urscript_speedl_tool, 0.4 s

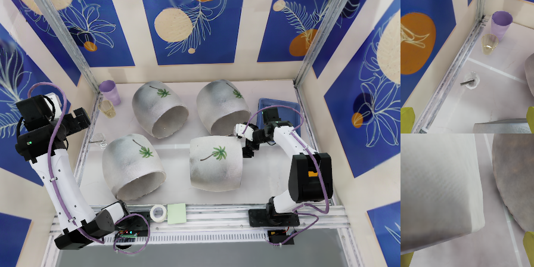R 154 873 463, -65 74 19, 16 -11 98, 92. L -459 605 402, -34 67 66, 89 0 46, 93. Camera 988, -2 86 50, 100 2 0

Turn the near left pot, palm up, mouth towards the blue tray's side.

speedl(in_tool([0.020, -0.031, -0.211, -0.16, -0.24, 0.18]), a=5) # right
rq_move(1) # right
speedl(in_tool([0.000, 0.000, 0.000, 0.00, 0.00, 0.00]), a=5) # left
rq_move(0) # left
